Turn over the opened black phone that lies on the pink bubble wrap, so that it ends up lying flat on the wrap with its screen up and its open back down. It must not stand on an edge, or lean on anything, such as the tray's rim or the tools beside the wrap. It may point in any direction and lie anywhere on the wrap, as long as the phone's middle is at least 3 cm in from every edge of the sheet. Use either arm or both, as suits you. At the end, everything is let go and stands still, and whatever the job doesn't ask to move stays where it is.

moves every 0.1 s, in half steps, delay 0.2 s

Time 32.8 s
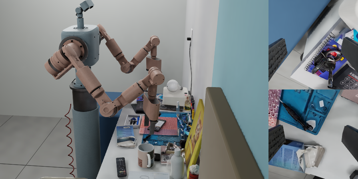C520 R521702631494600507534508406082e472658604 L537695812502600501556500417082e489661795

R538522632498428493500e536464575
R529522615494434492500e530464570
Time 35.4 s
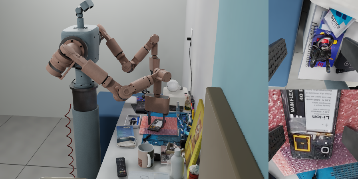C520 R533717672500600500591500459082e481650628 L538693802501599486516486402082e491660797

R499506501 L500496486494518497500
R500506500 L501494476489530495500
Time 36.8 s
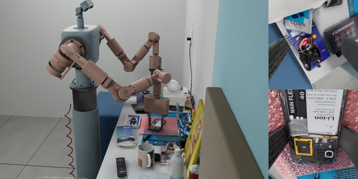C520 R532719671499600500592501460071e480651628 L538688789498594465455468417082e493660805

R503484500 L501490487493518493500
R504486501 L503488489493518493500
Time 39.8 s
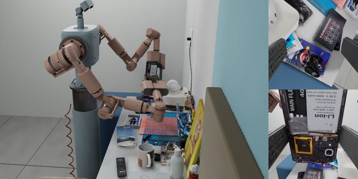C520 R527649710492477597600504509071e465667645 L538678782496585448415469456082e496659821

R507494484510506498500e496504502
R503498497
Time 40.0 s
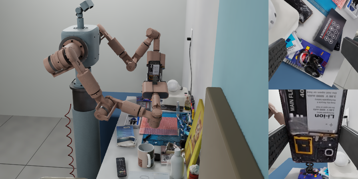C520 R530646703502463593600501498071e463669646 L538678782496585448415469456082e496659821

hold
hold
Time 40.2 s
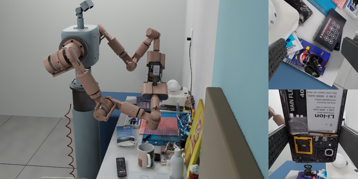C520 R530646703502462593600501498071e462669646 L538678782496585448415469456082e496659821

hold
L500500492497504497500e497504500
L496502466489512495500e491510497
L491502434480524492500e487516493
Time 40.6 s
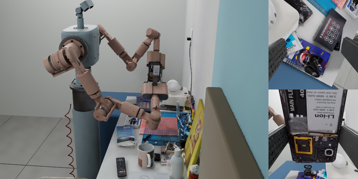C520 R530646703502462592600501498071e462669646 L539678782496585448415470456082e496659821

L482502403470532488500e480522489
L471494379459538486500e473530485
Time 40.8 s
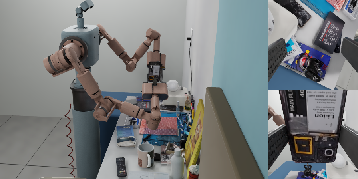C520 R530646703502462592600501498071e462669646 L539678778496583444412470463082e495660821

L459482363449540484500e468532484
L455466353440536485500e464536483
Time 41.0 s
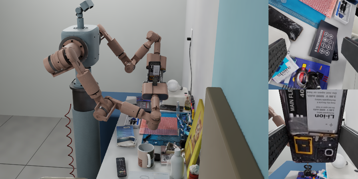C520 R530646703502462592600501498071e462669646 L537677766492575434406472479082e493662820

L451450354434532485500e460536481
L451434363429524485500e456538480
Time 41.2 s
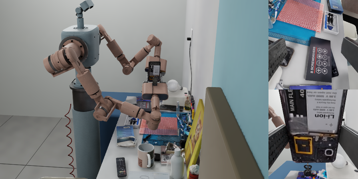C520 R530646703502462592600501498071e462669646 L532674747484557419403478504082e488667817

L457420380429514488500e451538479
L470414398430504492500e451536479
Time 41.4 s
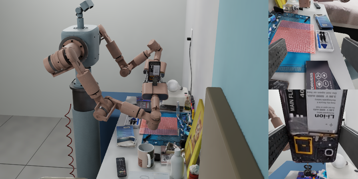C520 R530646703502462592600501498071e462669646 L528669735479541411402485516082e485669816

L486414418432494496500e453532480
L505422442441486502500e453530483
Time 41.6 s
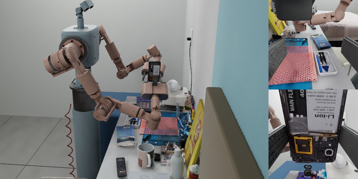C520 R530646703502462592600501498071e462669646 L524660723477517404403496523082e480673814

L516436460451482506500e458524483
L525450474458480507500e463520484
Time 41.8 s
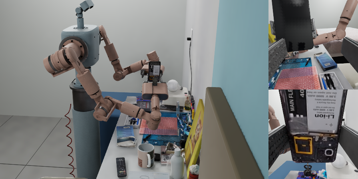C520 R530646703502462592600501498071e462669646 L524648714482489402402503518082e474677811

L528466485468482508500e470516488
L525478491479486508500e479510491
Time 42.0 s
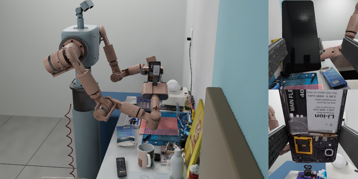C520 R530646703502462592600501498071e462669646 L526644711487476404401505512082e471679810

L515490495489492503500e487506493
L504498498496496502500e494502497
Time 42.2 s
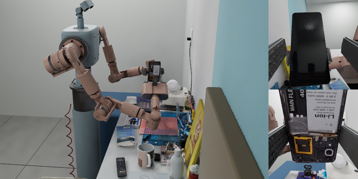C520 R530646703502462592600501498071e462669646 L529640709495464407400502504082e468681809

hold
hold
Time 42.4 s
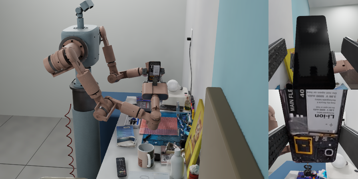C520 R530646703502462592600501498071e462669646 L530640709497463407400502503082e468681808

hold
hold
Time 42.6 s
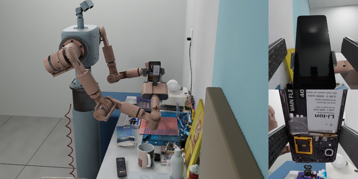C520 R530646703502462592600501498071e462669646 L530640709497463407400502502082e467681808

L502490477e508496497
L502472436497500503500e522490491
L499470428e524488492
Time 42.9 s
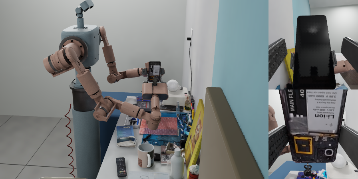C520 R530646703502462592600501498071e462669646 L530640708497463407400502502082e468681808

L496486460e511494497
L497498492
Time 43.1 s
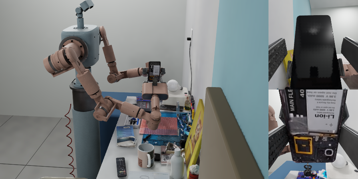C520 R530646703502462592600501498071e462669646 L530637701498462408400500502082e470680807

hold
hold
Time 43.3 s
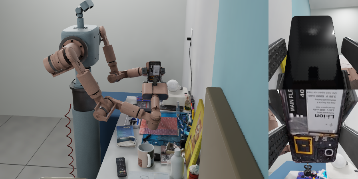C520 R530646703502462592600501498071e462669646 L530635698497461408400500503082e471679806

hold
L500500500501498501495
L500500500501498501495
L500500500500500500489
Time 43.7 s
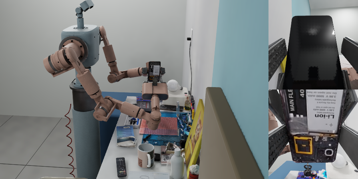C520 R530646703502462592600501498071e462669646 L530635698498461408400500502081e471679807

L500500500500500500489
L500500500500500500489
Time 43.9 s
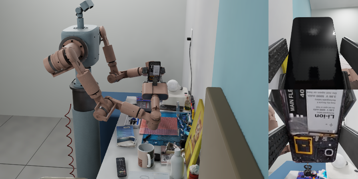C520 R530646703502462592600501498071e462669646 L530635698498461408400500502076e471679807

L500500500500500500489
L500500500500500500495
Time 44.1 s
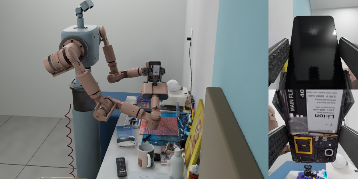C520 R530646703502462592600501498071e462669646 L530635698498461408400500502071e471679807

L500500500500500500495
L500500500500500500495
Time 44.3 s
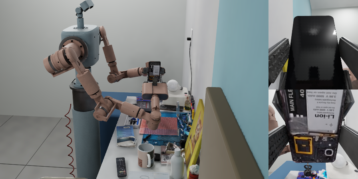C520 R530646703502462592600501498071e462669646 L530635698498461408400500502071e471679807

L500500500500500500505
hold
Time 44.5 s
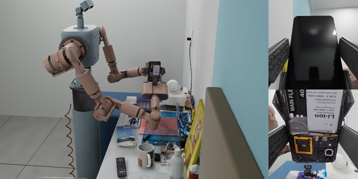C520 R530646703502462592600501498071e462669646 L530635698498461408400500502071e471679807

hold
R500500500500500500514
R500500500500500500511
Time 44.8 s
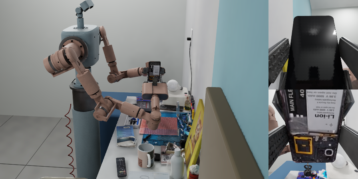C520 R530646703502462592600501498071e462669646 L530635698498461408400500502071e471679807

R500502500500500500505
hold
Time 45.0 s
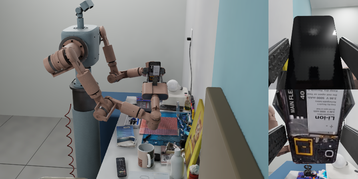C520 R530646703502462592600501498079e462669646 L530636698499462408400500502071e471679807

hold
hold
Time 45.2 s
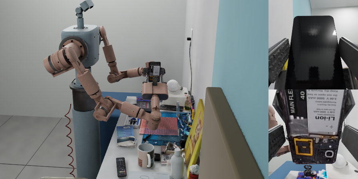C520 R530646703502462592600501498081e462669646 L530636698499462408400500502071e471679807

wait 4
R499496475494500500500e507500487
R500490409482498499500e524494451
R497482343469498498500e544482410
R492476311460500501500e551470388
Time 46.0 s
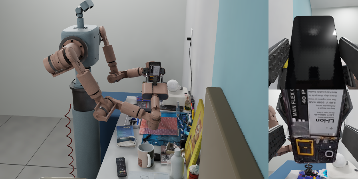C520 R530645699501464593600502499081e464669644 L530636698499462408400500502071e471679807

R486474325462504503500e545464394
R488480381473506502500e528474427
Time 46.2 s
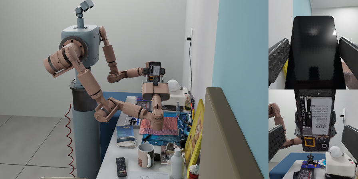C520 R529643681500476597600502501081e468667634 L530636698499462408400500502071e471679807

R496492449489504500500e510488469
R500498489
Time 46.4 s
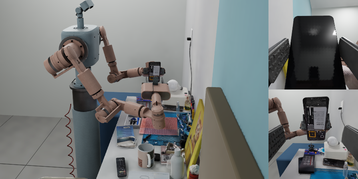C520 R527640665502488599600503499081e473664625 L530636698499462408400500502071e471679807

hold
hold
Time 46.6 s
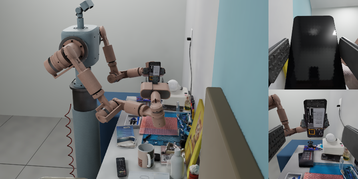C520 R527639661503491600600503497081e474662622 L530636698499462408400500502071e471679807

hold
L495508490504502501500e504498498
L485534461514510502500e517490497
L470570430530518503500e534480491
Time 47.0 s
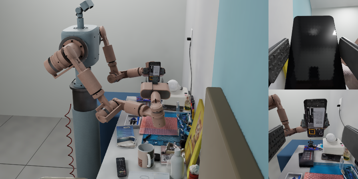C520 R527639661503491600600503498081e474662622 L530636698498462407400500502071e471679807

L461604411547522503500e546470486
L458632408558522500500e555462483
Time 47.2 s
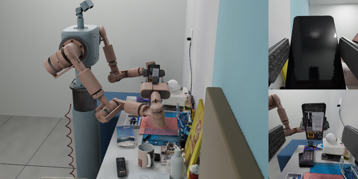C520 R527639661503491600600503498081e474662622 L528641693495469405400498506071e473678807

L462656420566518497500e560454483
L477672445572514494500e562450481
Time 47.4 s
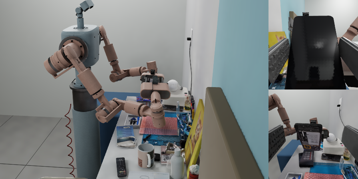C520 R527639661503491600600503498081e474662622 L524654683487488402401494514071e478675805

L499674475573508487500e559444479
L526660502569502480500e553444479
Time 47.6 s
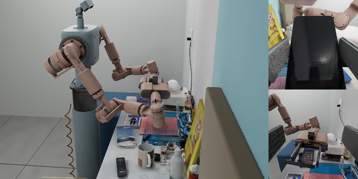C520 R527639661503491600600503498081e474662622 L520672676480513403402490518071e485670803

L546634524562496476500e546448480
L556604534552494477500e538454483
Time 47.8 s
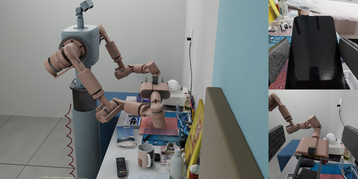C520 R527639661503491600600503498081e474662622 L521690675480539410402489517071e490664801

L555572532538494481500e528462485
L537538522521496487500e515478492
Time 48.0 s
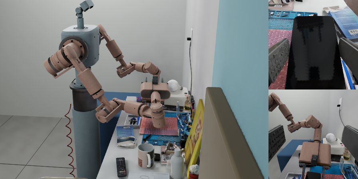C520 R527639661503491600600503498081e474662622 L526704678485559421401493513071e495659799

L516512509508500494500e506492497
L504500501
